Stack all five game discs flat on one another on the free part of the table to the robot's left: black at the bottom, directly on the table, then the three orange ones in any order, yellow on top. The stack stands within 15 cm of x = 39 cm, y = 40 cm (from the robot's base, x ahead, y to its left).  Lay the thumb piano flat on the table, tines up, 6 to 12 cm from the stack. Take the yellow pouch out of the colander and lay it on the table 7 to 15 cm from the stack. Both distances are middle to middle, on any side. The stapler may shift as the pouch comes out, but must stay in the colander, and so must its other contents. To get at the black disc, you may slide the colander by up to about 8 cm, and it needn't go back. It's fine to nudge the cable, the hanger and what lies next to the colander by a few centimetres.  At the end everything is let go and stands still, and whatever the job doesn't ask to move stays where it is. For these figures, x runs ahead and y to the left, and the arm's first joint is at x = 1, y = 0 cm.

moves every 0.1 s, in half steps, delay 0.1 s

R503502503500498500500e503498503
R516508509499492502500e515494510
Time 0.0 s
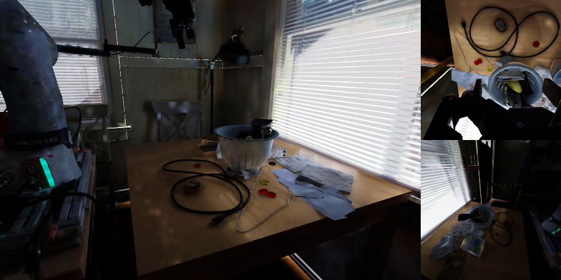C516 R483475439524596488459521589088e369404377

R535520520496482502500e534488522
R558532534495470503500e558480537
R584548547495460503500e583476551
R605562556493450505500e609474563
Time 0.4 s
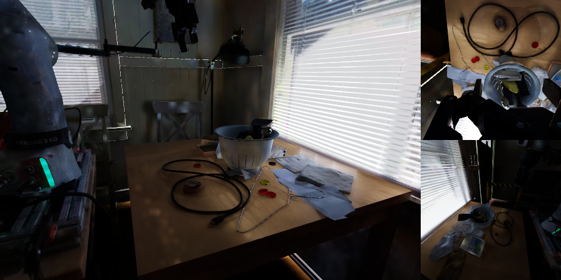C516 R486479441524597490452521585088e373403379

R622576564492442506500e634476571
R633592570491436508500e655484574
R639608575493430508500e671494574
R640624579496426507500e685508571
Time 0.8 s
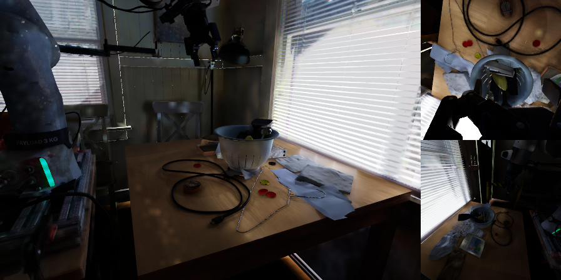C516 R501491450524597494429522567088e389400387

R639638578499426507500e692524563
R634648574500426506500e692540556
R627654570503426503500e689556548
R618654568507428501500e682568534
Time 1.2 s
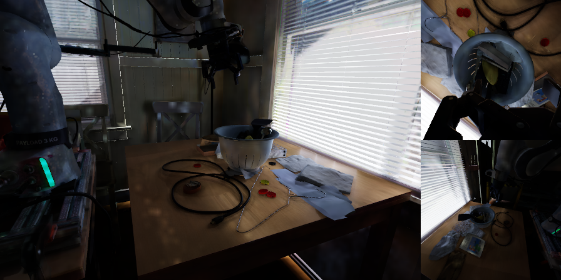C516 R518512459521598502409519538088e413402396

R607650563511434499500e672578522
R595640559513440498500e655584513
R583628554514446496500e638586506
R570612548514452493500e618582502
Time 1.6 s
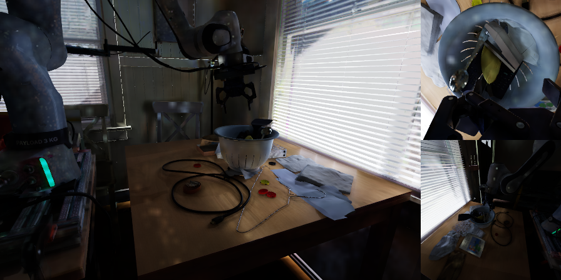C516 R531538467517598513401517505088e438413400

R561592540514460493500e596574496
R549568532511468494500e573562495
R540542524508478494500e551544494
R531516519505486494500e530526497
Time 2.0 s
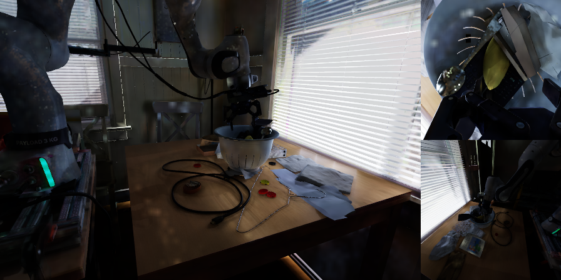C516 R536551470515597520402517491088e449421400

R524500515504492493500
R519492511502494494500
R515490510502494494500
R515490507501494496500
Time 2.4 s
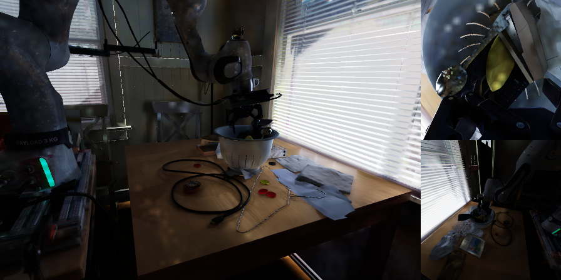C516 R537553472516596522402519488088e452424400

R513492506501496496500
R513494503
R509498502
R504500501
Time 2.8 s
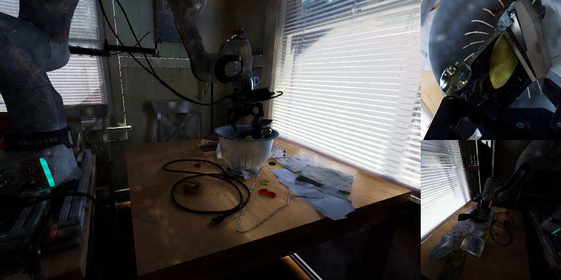C516 R539552472517596523403520487088e452424400

hold
hold
hold
hold
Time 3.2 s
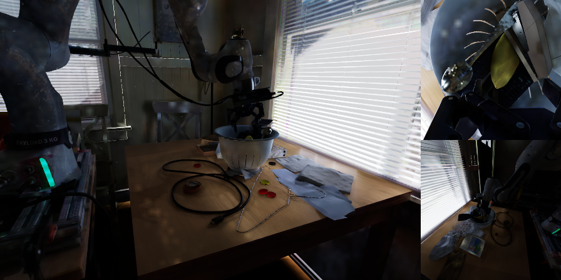C516 R539552473517596523403521486088e453424400

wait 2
R502506501500508500476
R503512503500516503476
R505526507500530503478
R508536509500544503488
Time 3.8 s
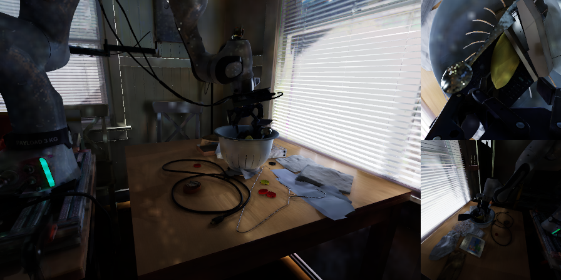C516 R539553473517596523403520489071e453425400

R511544512499544502500
R511548515499540502500
R515552513497528500500
R519554511497518500500
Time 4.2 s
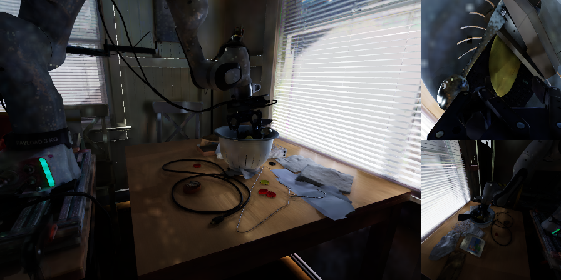C516 R540559475519596520402518506063e454428405

R522548508498512499500
R522542506498508499500
R519534503497508497500
R516528503497508497500
